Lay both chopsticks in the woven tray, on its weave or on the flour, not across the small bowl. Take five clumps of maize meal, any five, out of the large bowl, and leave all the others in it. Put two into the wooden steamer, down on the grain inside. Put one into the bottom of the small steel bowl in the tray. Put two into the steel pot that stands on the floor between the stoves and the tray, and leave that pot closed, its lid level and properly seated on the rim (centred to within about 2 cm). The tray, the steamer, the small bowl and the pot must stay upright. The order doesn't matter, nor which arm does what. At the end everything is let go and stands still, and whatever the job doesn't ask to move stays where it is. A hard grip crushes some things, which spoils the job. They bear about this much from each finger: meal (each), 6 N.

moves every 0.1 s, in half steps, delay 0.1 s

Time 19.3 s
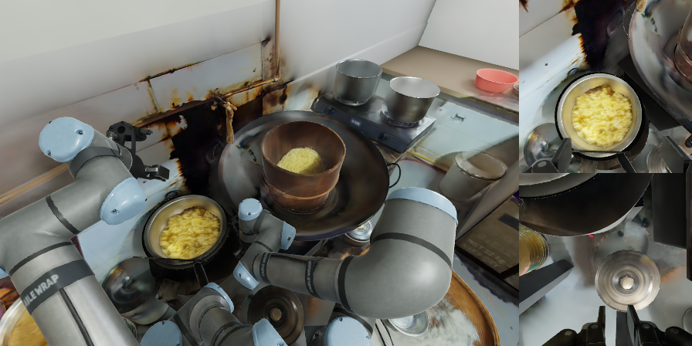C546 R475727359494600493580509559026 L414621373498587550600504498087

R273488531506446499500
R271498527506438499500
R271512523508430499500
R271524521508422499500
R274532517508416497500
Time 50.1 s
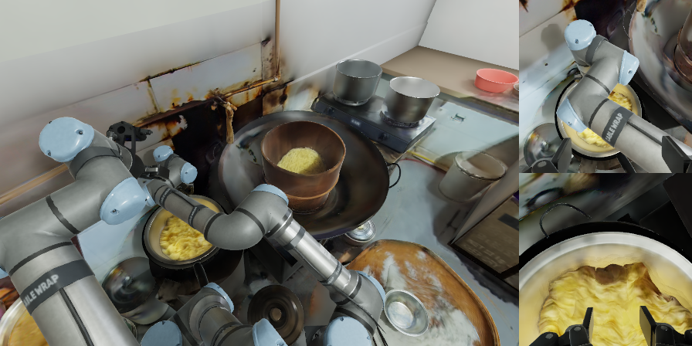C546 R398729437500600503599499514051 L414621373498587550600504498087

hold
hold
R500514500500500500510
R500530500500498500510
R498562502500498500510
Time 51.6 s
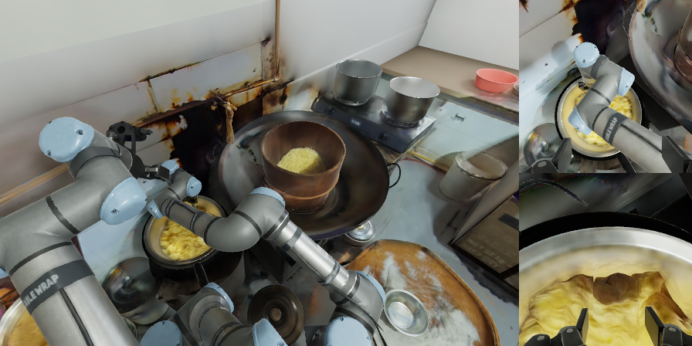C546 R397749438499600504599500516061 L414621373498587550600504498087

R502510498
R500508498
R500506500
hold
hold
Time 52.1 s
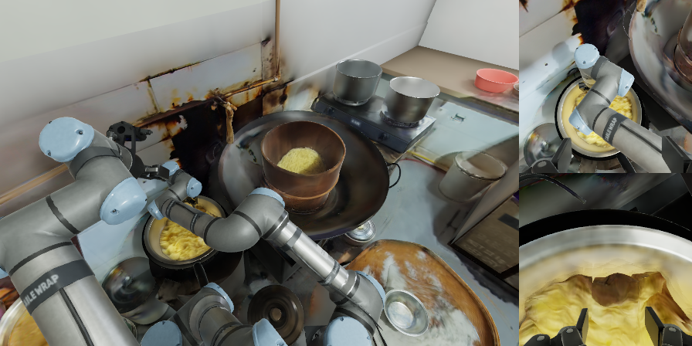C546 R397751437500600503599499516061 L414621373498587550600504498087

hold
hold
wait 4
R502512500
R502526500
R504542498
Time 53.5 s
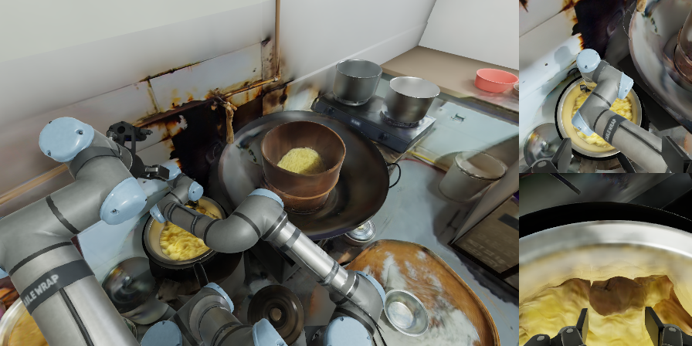C546 R397758437500600504599500515061 L414621373498587550600504498087

R504526500
R504520500
R504512500
R502508500
R502506500
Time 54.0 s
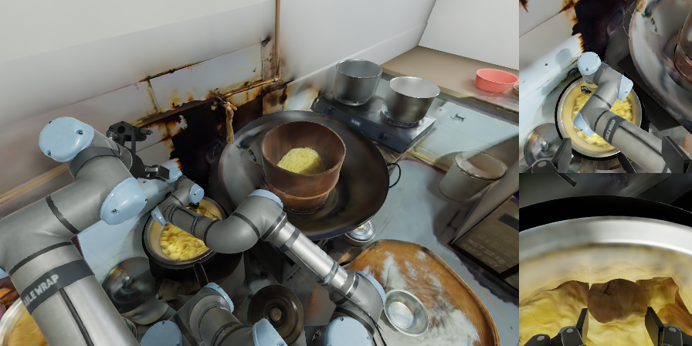C546 R398761437500600504599500515061 L414621373498587550600504498087

R502506500
R502504500
hold
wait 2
R500502500500502500492
R498502500500502500492
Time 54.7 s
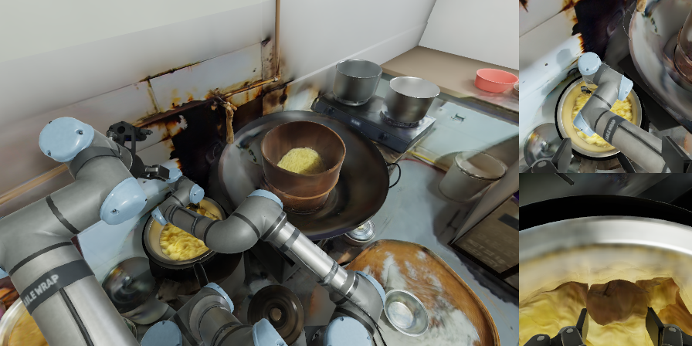C546 R398761437500600504599500515061 L414621373498587550600504498087

R498502500500500500492
hold
hold
R502498496
R502498496
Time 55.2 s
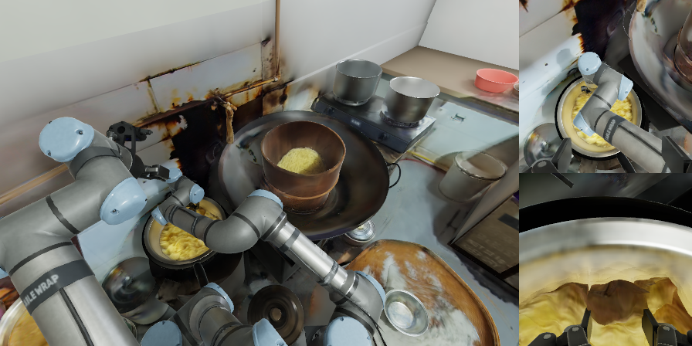C546 R398761437499600504599500514053 L414621373498587550600504498087

R502498496
R502498496
R500498496
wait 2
R500496498498500500505
R500496498498500500505
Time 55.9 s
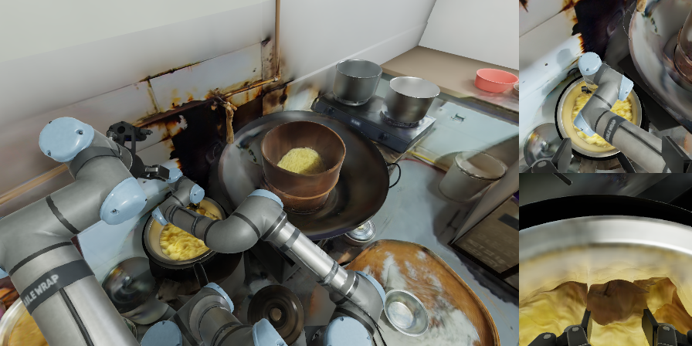C546 R398761437500600504599500515053 L414621373498587550600504498087

R500496498
R498498498
R498498500500500500496
R498498500500500500494
R498498500500500500494
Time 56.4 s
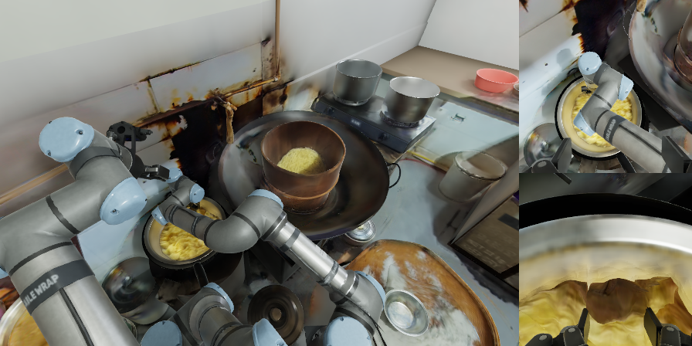C546 R398761437500600503599500515058 L414621373498587550600504498087

R498498500500500500494
hold
hold
hold
R500500500500500500505
R500498500500500500505
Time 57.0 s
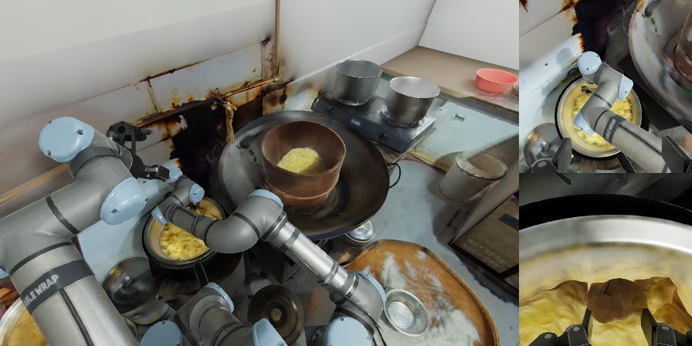C546 R398761437500600503599500514052 L414621373498587550600504498087

R500500500
hold
R500500500500500500496
R500500500500500500494
R500500500500500500494
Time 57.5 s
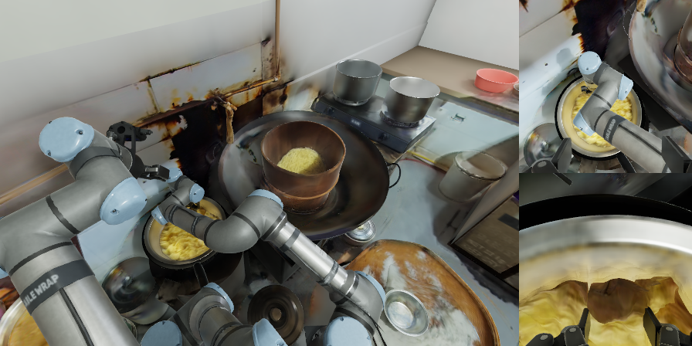C546 R398761437500600503599500514057 L414621373498587550600504498087

R500500500500500500494
hold
hold
hold
R500502500500500500505
R500502500500500500505
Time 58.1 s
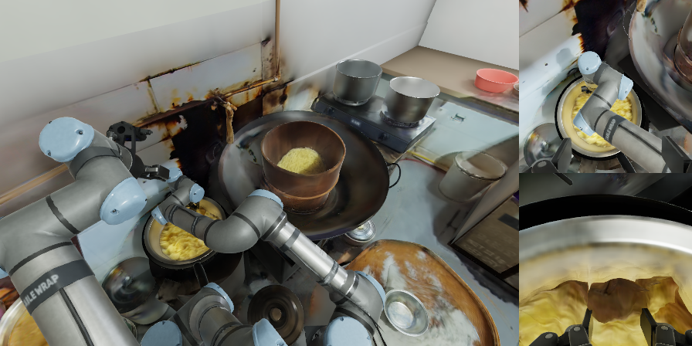C546 R398761437500600503599500514051 L414621373498587550600504498087

R500502500
R500504500
R500502500500500500496
R500502500502500500495
R500502500500500500495
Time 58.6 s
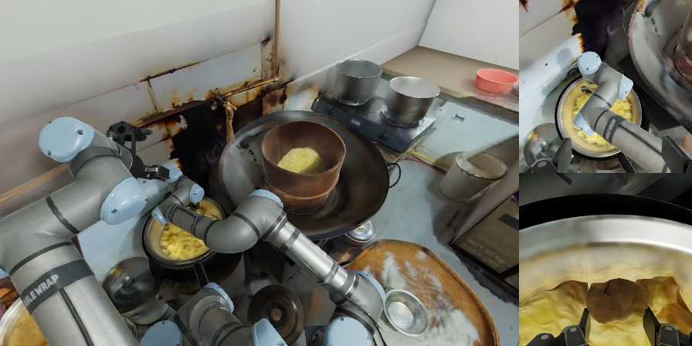C546 R398761437500600503599500514056 L414621373498587550600504498087

R500500500500500500495
R502500498
hold
hold
R502500498500500498505
R500500500500500498505
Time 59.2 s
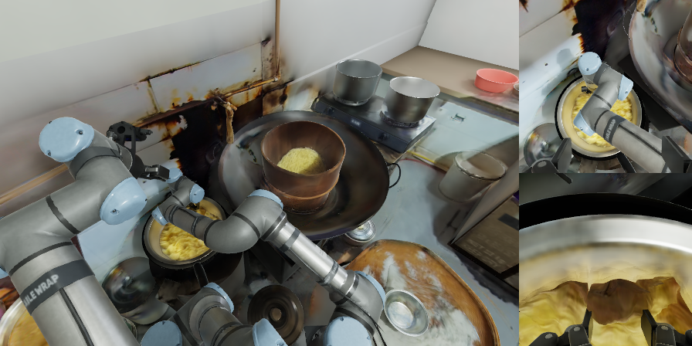C546 R398761437500600503599500514052 L414621373498587550600504498087

hold
hold
R500500500500500500496
R500500500500500500495
R500500500500500500495
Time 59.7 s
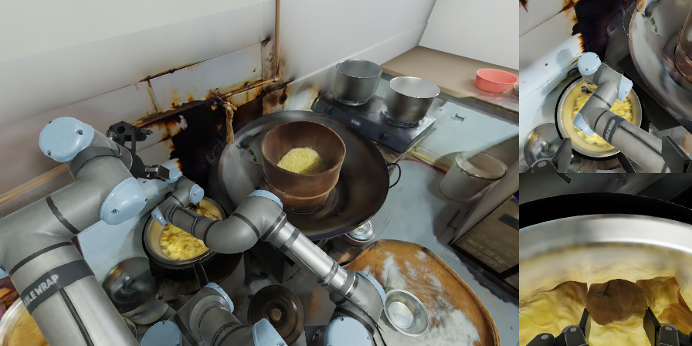C546 R398761437500600503599499514056 L414621373498587550600504498087

R500500500500500500495
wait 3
R502494500
R502488500
R500482500
R500476500
R500478500
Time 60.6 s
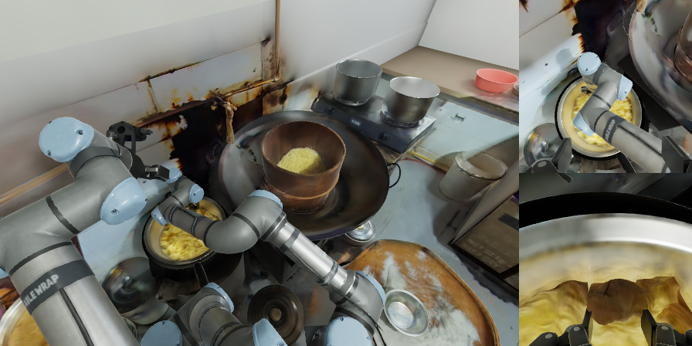C546 R398761437501600503599499514052 L414621373498587550600504498087

R498480502
R498482502
R498486502
R498488502
R498490502
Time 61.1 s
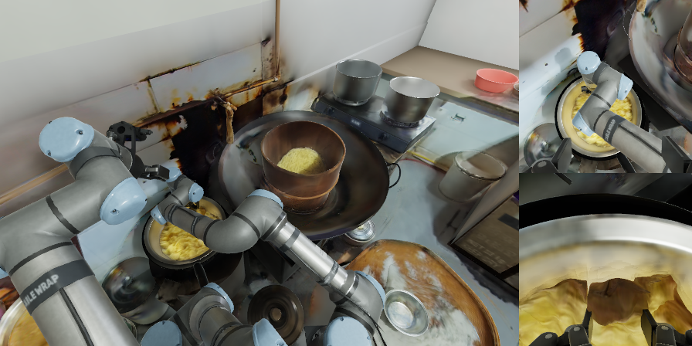C546 R398760437501600503599499514052 L414621373498587550600504498087

R498490502
R498494502
hold
hold
hold
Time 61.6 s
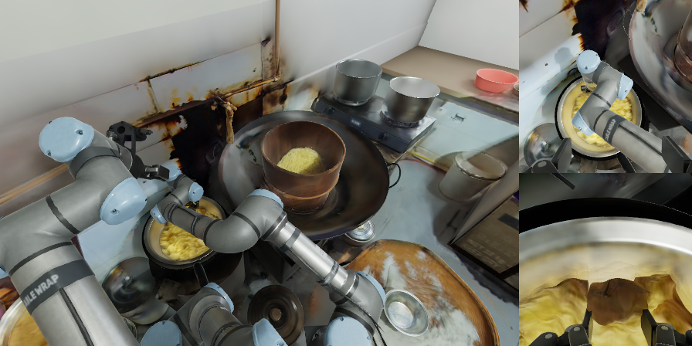C546 R398758437500600503599499514052 L414621373498587550600504498087

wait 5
R502490498
R502478498
R502456498
R500436500
R500404500
R500376500
R500360500
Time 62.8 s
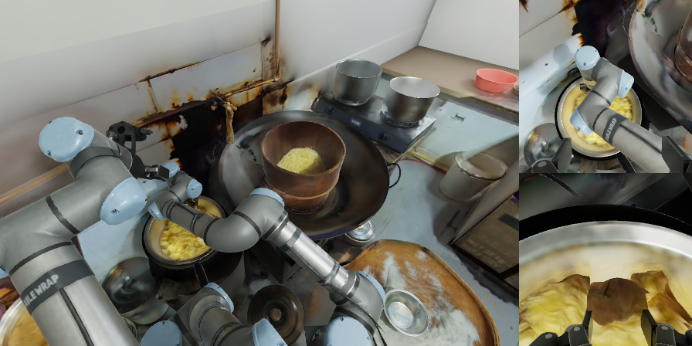C546 R398750437501600503599499514052 L414621373498587550600504498087

R500352500
R500370500
R500390500
R500424500
R500450500
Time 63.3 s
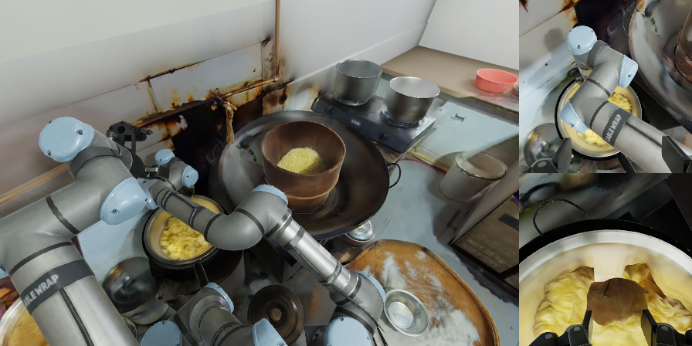C546 R398731437501600503599499514052 L414621373498587550600504498087

R500472500
R500484500
R500490500
R500494500
R500496500
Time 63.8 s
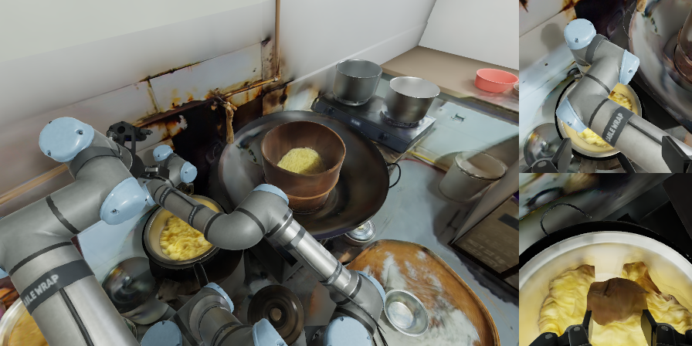C546 R398728437500600503599499514052 L414621373498587550600504498087

hold
hold
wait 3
R500482500
R500464500
R502434498
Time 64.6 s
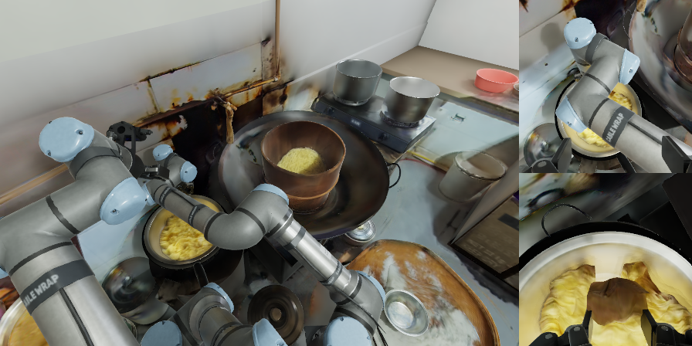C546 R398726437500600503599499514052 L414621373498587550600504498087

R504408496
R517410485498500502500
R530418472498502504500
R557444449495504508500
R580472431491506507500
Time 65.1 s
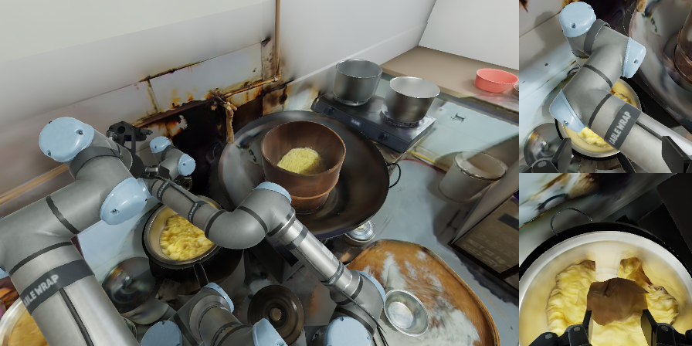C546 R400714435499600502599500514052 L414621373498587550600504498087

R611494403489508511500
R634510383487510513500
R654520366485512515500
R667526356483512515500
R671528350483512517500 L499516510498498500500
